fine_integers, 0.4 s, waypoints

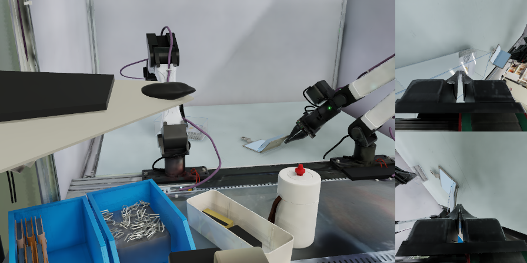R 156 -111 44, 45 53 -72, -47 -54 -69, 0. L 374 232 44, 3 -66 -75, -33 -71 62, 7. Camera -1033 393 534, 93 -14 -35, -15 -99 0
15569,-11084,4379,-22480,8387,-3284,0,37363,23216,4385,23938,-3896,1900,674

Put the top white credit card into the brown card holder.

15566,-11089,4372,-22478,8372,-3286,0,36810,22400,6546,24001,-3723,1730,0
